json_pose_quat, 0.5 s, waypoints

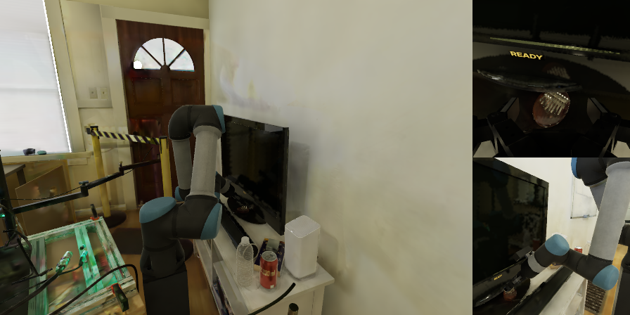R 490 385 81, 69 11 -72, 15 -99 0, 84. Camera -44 -722 676, 40 88 -25, 91 -42 0
{"arm": {"position": [0.490, 0.385, 0.081], "rotation": [0.029, -0.924, -0.071, -0.374], "gripper": 0.084}}

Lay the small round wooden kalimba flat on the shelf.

{"arm": {"position": [0.509, 0.391, 0.025], "rotation": [0.028, -0.930, -0.074, -0.358], "gripper": 0.085}}
